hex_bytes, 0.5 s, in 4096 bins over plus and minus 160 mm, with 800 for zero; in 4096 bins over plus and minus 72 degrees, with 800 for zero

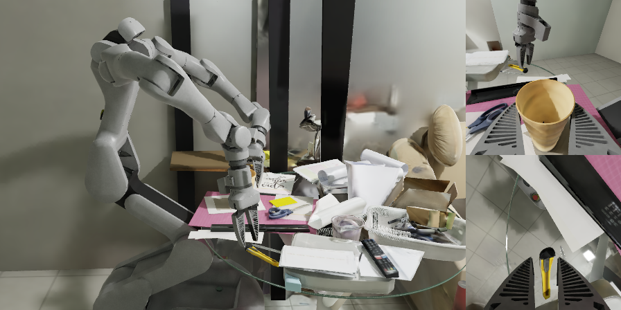R 50 821 1464, 14 98 -16, 73 0 68, 46. L 40 763 1790, -24 49 -84, -96 0 27, 99. Camera 865, 0 34 94, 100 0 0

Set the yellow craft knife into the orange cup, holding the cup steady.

8017FA8B97FB8068059A0800800800800800800821
